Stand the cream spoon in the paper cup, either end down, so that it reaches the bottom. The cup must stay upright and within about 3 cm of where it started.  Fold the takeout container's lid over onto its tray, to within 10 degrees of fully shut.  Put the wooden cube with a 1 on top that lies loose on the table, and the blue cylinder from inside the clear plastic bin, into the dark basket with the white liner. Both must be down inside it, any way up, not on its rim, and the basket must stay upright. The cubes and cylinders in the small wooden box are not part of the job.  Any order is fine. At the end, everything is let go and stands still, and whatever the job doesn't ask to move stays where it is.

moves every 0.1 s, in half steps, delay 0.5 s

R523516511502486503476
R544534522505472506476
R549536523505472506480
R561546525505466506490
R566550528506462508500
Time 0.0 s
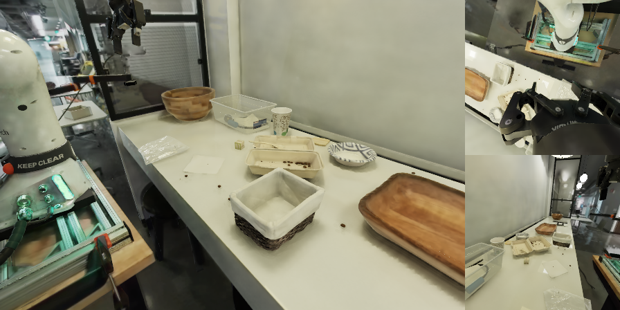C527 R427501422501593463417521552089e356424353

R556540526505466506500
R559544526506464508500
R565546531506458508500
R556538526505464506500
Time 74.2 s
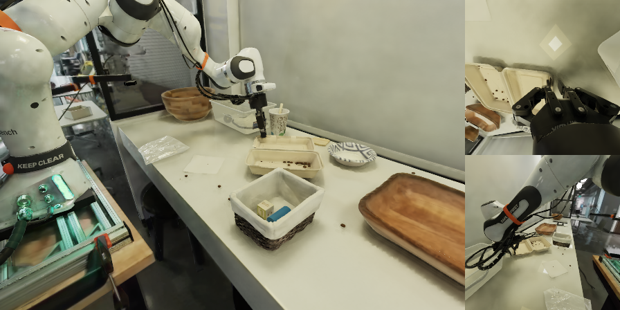C527 R529591475514594469519528594026e428477438

R508494484
R508496487
R504498492
hold
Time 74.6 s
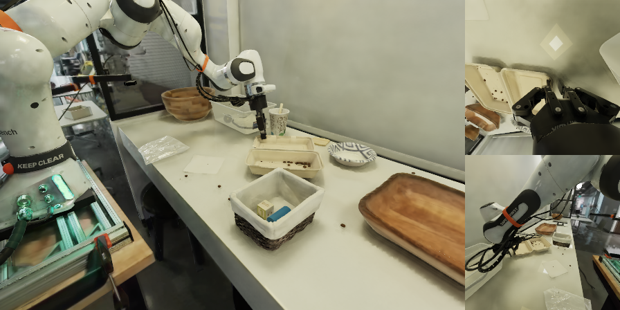C527 R529592475514594468519529594026e428478438

R495504504
R494504505
R495502504
hold
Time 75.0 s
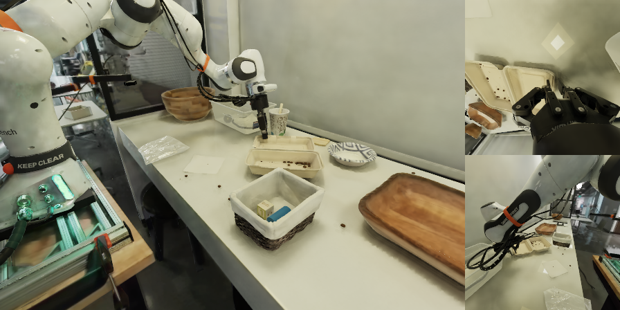C527 R530591473514593466520531593026e429478438

hold
hold
hold
R500498500500500500473
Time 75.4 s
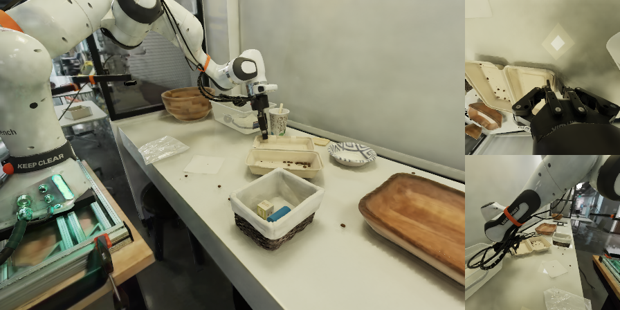C527 R530592473514593466520531593026e429478437

R500498500500500500473
R500498500500500500477
R500498500500500500486
hold
hold
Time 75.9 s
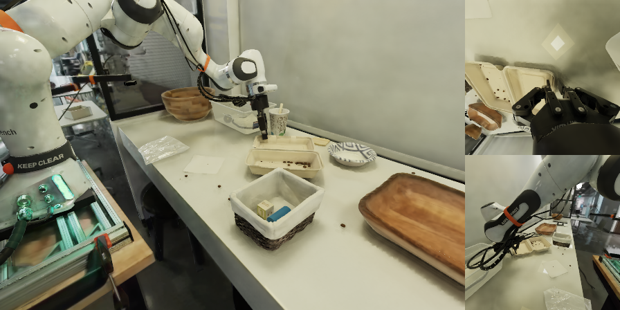C527 R530592473514593466520531593025e429478437

hold
hold
hold
hold
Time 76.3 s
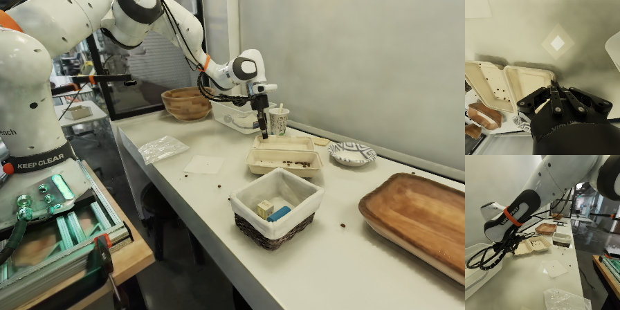C527 R530592473514593466520531593004e429478437

hold
R499488498
R499476498
R499456498515500497496
R498440497530500493497
R494428492546500491497
R483424487554498492497
R471422481558496492497
R463424477560494493497
R460426470558494492497
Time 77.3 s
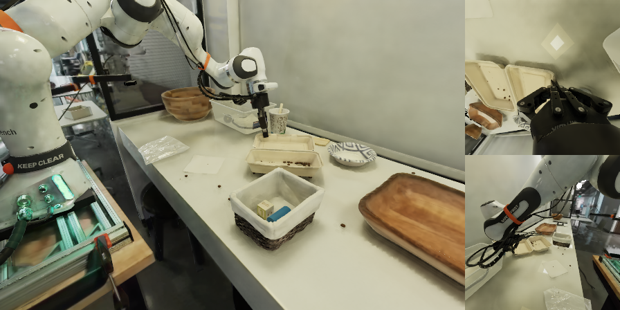C527 R531589473515594468521529594003e429476436

R459426465558494492497
R459430458557496490497
R460432452556496488497
R461436444554498485497
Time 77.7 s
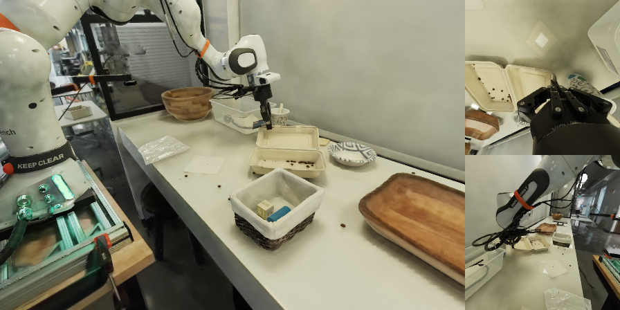C527 R534580473521597491523504597003e428461430

R464440437551498485497
R467448432545498484497
R474464437530498487497
R478474437526498488497
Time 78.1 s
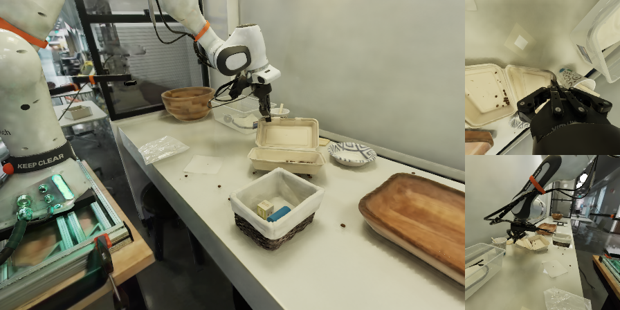C527 R533570470525595520522474594003e429447416

R480486450517500490497
R478486447523500488497e505490416
R476486441530500487497
R473486430540500488497
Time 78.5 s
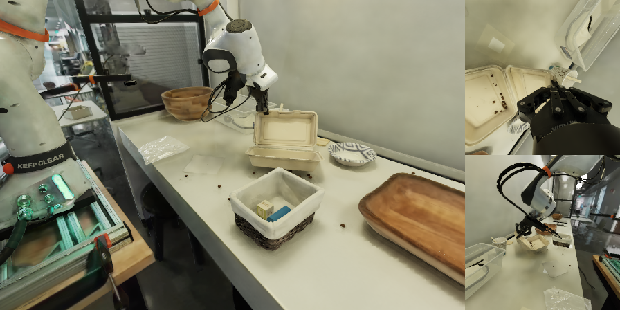C527 R530561465529583548520446582003e433439396

R478488419545500487497
R476492413545500487497
R470494415545500487497
R464500425542502489497
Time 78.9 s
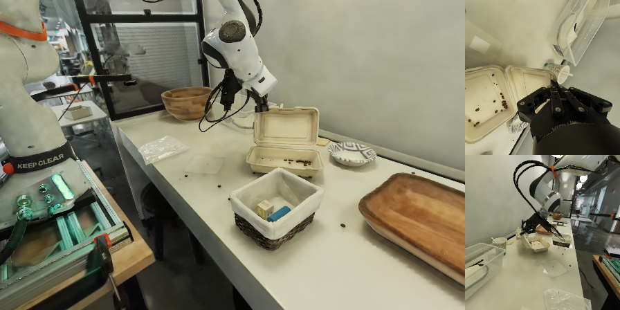C527 R528556460533573560517433572003e434437383

R464504435536502491497
R467512445530504493497
R474518462518504494497
R477524469515504497497
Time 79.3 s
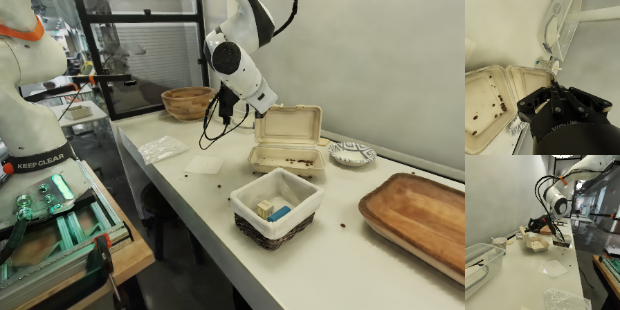C527 R528552451537552577512415552003e434436370

R481524474513504498497
R483526473513504498497
R485528469512504499497
R483530467512504499497
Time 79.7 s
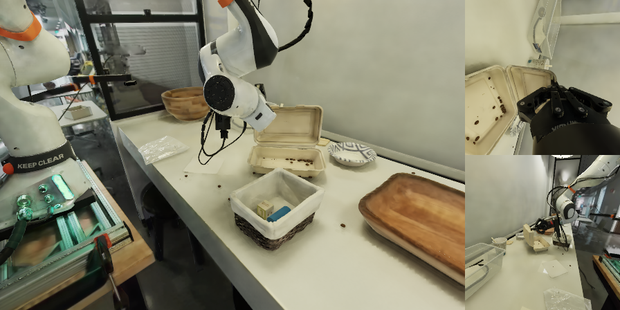C527 R525549442538533586507406533003e433436361

R482530466512502499497
R481530471509502498497
R481532477
R481530484
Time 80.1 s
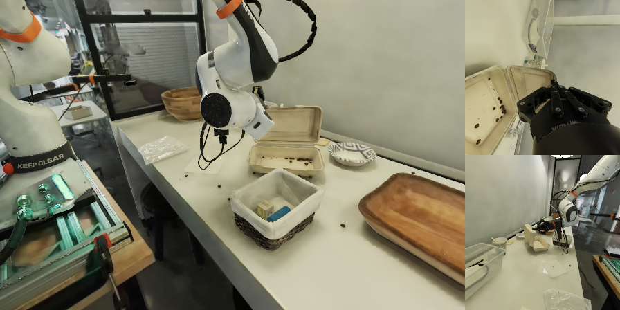C527 R524549440539524589505403524003e434438357

R482530489
R481528491
R483528490
R484526492
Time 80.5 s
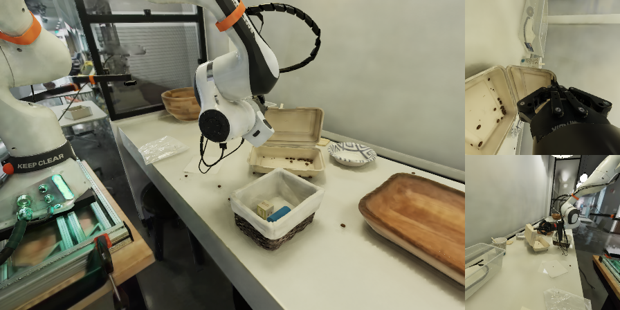C527 R524549437541516590504401516003e435441354

R488520494
R493512498
R497508500
R500506500
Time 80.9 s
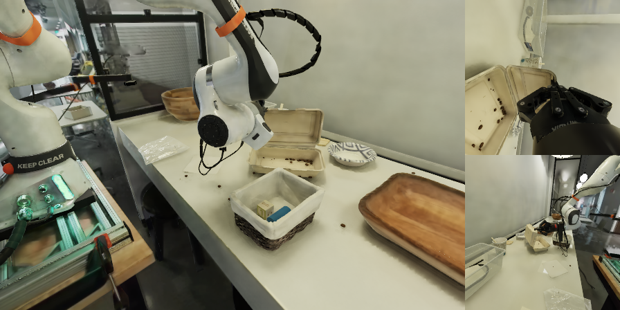C527 R524550436541515590503401515003e435441352

R500506500
R500506500
hold
hold
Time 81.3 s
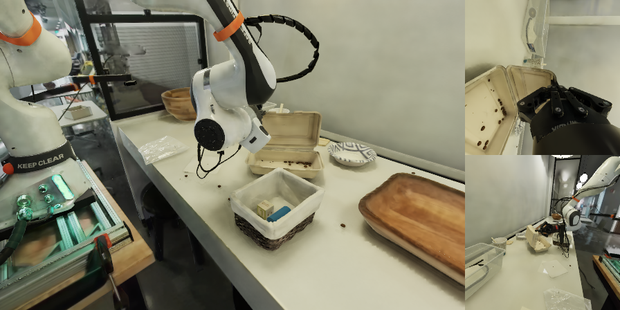C527 R522552435541516590503401516003e436442352

hold
hold
hold
R502500499498500501517
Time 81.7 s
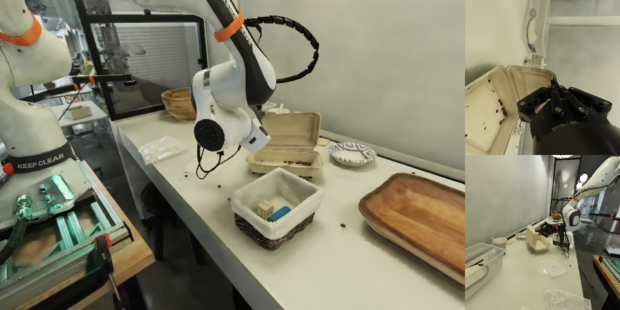C527 R522552435541516590503401517003e436442352

R502500499498500501517
R503500500498500501515
R502496503500500500506
R501494504
R502494503
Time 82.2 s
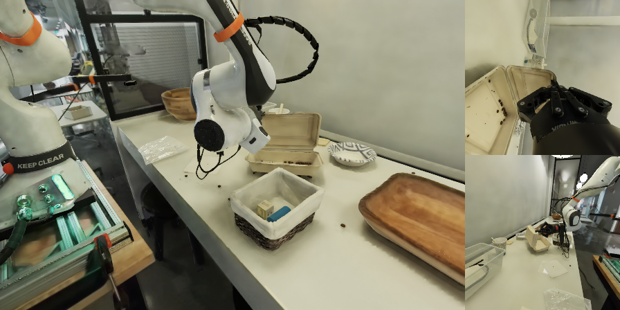C527 R522552435541517590503401517004e436442352

R502494503
R502494503
R501494502
R503494500
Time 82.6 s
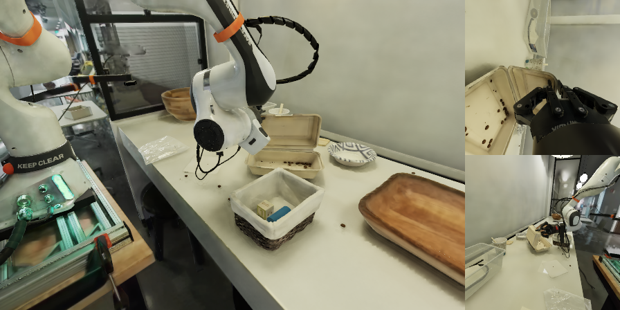C527 R522553435541518590504402517020e436442353

R503494500
R510500500486498505540
R516504498470496510540
R520508497456492515540
R522504499450490517538
R522500499449492518529
R522502496447492516520
R520508493449494518511
R522514489449494518500
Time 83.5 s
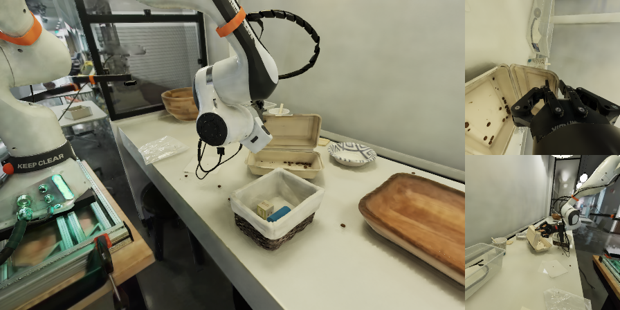C527 R524555434540525588507403524036e435441355

R522520486449494518500
R523522483450494517500
R523524483451494518500
R521524485451494518500
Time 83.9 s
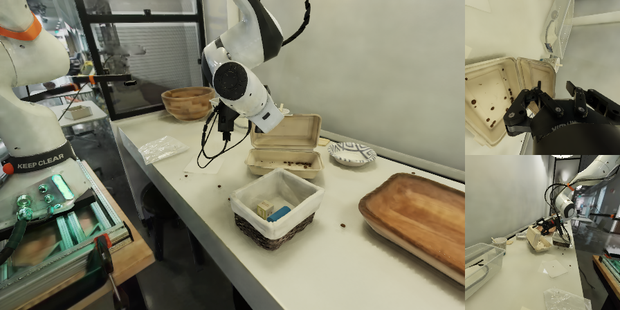C527 R527555435532550580513414549069e432436363

R521526482450496520500
R521526482450496520500
R517526483451494521500
R514530482451492524500
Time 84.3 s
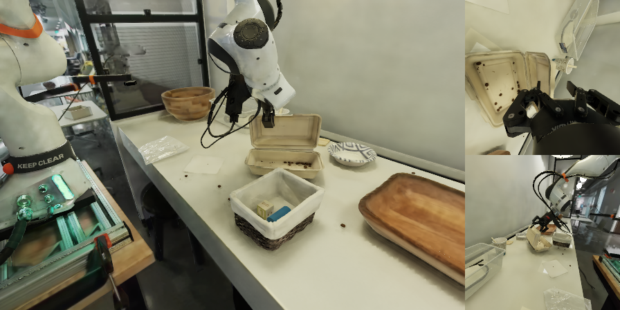C527 R531556435523572565517431571070e431434372

R509534461455494523500
R507542442457494522500
R497546418458496521500
R485544399458498521500
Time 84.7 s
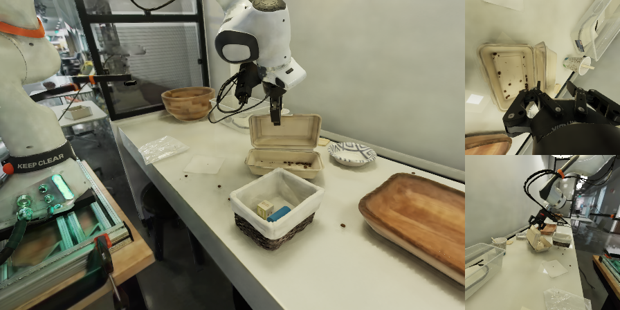C527 R536556434516588544520453586070e432435380

R478548392460498520500
R472550391461498519500
R471564400472498516500
R471576410482498513500
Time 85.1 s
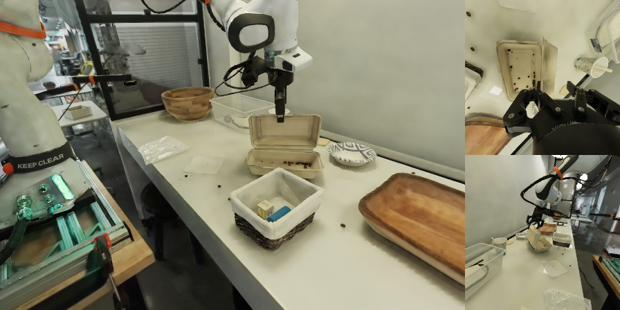C527 R537556431509597523520475595070e432436386

R472570431490498513500
R472576441493498510500
R476574451496496508500
R477574452498494507500
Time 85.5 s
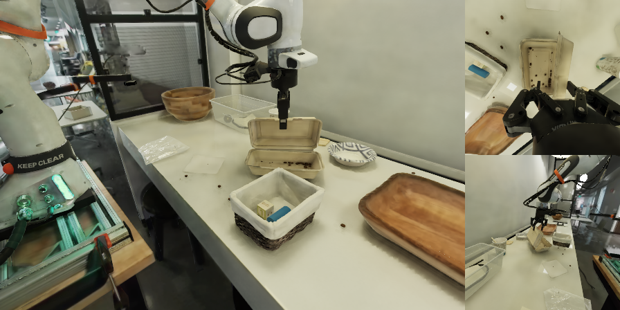C527 R537559418505600506521493598070e433436388

R478570454498494507500
R481564457498494507500
R483558463498492507500
R482554469498492507500
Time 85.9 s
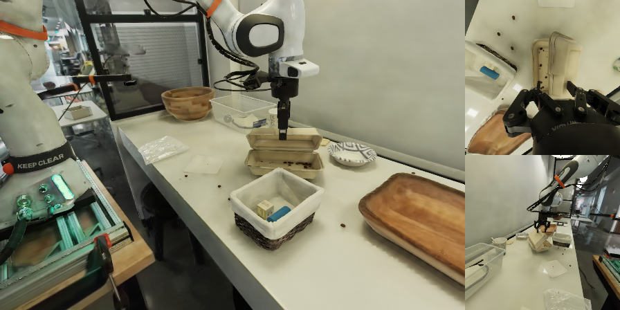C527 R535565410502600501523498597070e434438387

R483552470498492507500
R482550469499492506500
R482550469499492506500
R482548469498492507500
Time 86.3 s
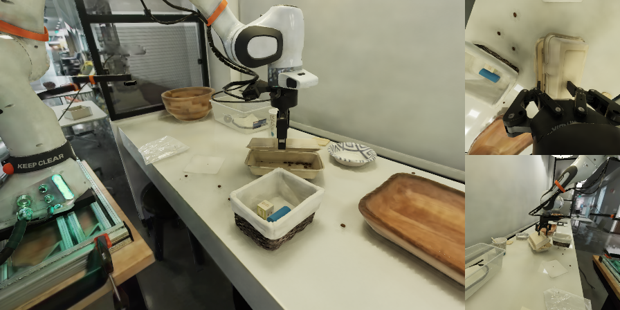C527 R534570407502600501524499597070e436439387

R481542471499492508500
R481538474499492508500
R484534475499492506500
R485532476499492506500
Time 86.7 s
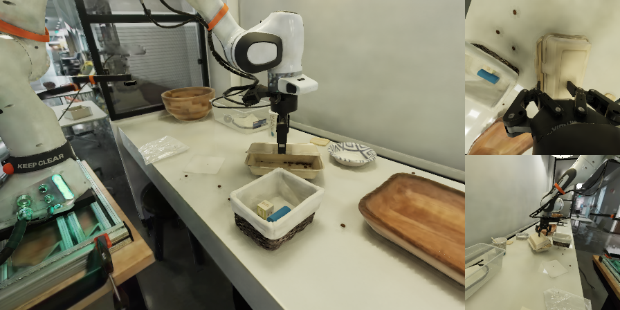C527 R534573406502600500524499597070e437440387

R483532477499492506500
R482532476499492508500
R485530479499492506500
R489520486499496506500
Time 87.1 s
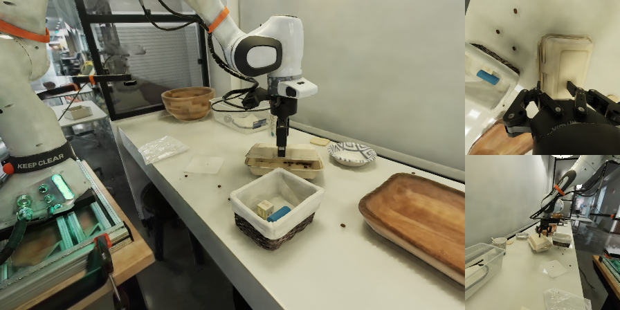C527 R534575405502600500524499597070e438441387

R494510495
hold
R498500504
R498500504
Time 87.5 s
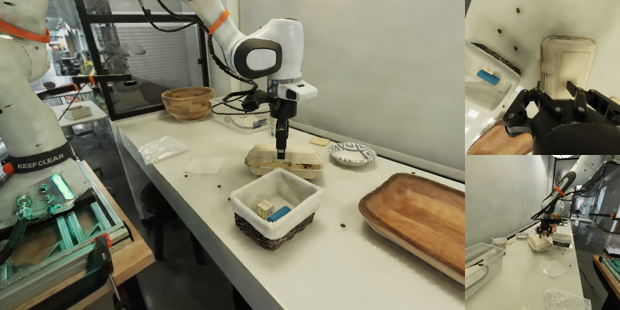C527 R533577404501600500522500597070e438441387

R498500504
R498500504
R498500504
R498500504
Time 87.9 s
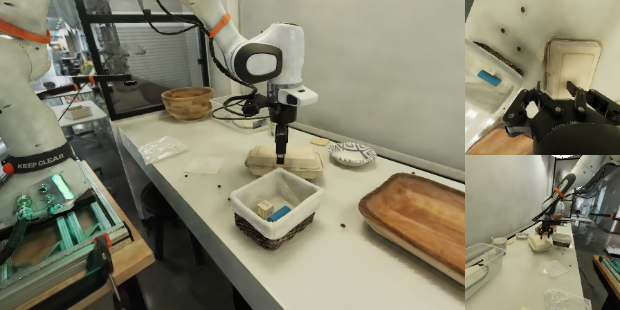C527 R532579402500600500521501598070e439442386

R498500504
R498500504
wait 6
R503456500
R503412500
R503372500
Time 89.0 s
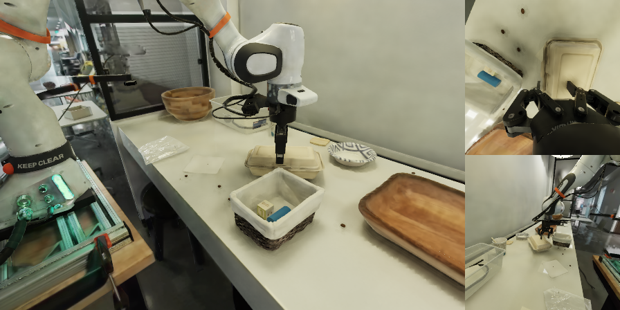C527 R531579402499600500521501598070e439442386

R499342498
R493330498
R488330494
R487380492
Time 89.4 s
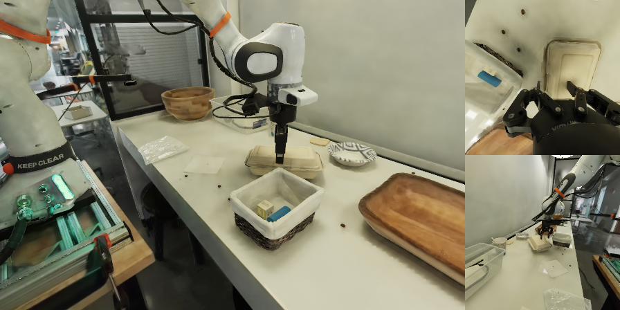C527 R532578402498600499521501598070e438441386

R488428491
R490472490
R492496489
R494502489
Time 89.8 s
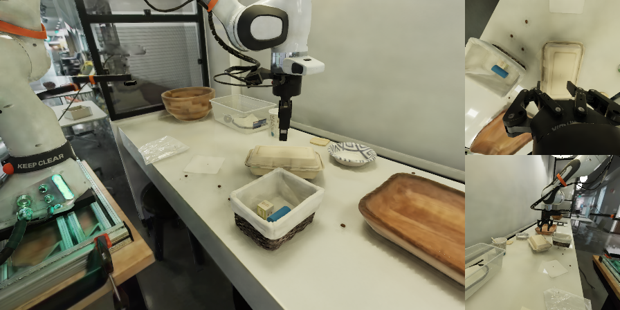C527 R533559404498600500521500598070e432435385

R494500489
R496498491
R498496494
R499496496
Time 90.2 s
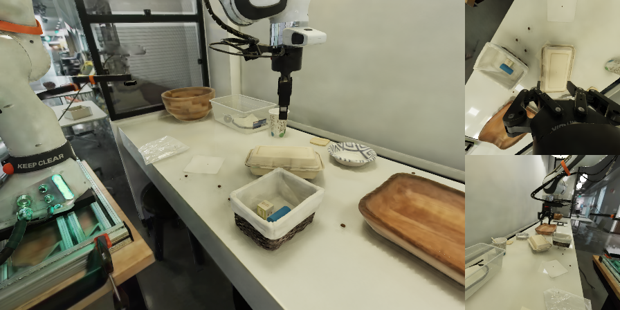C527 R533546404499600501520500598070e426431384

R500494497
R499494498
R499494498
R500496497
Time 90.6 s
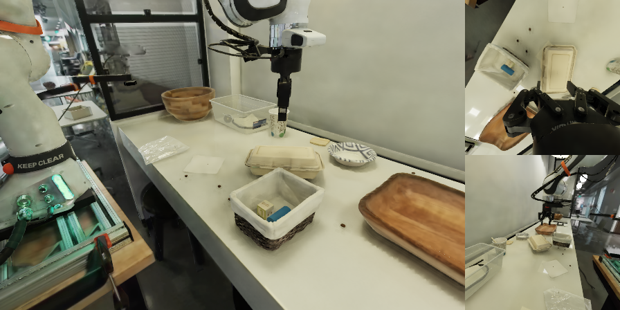C527 R532547403498600500521500598070e426431384

hold
hold
hold
hold
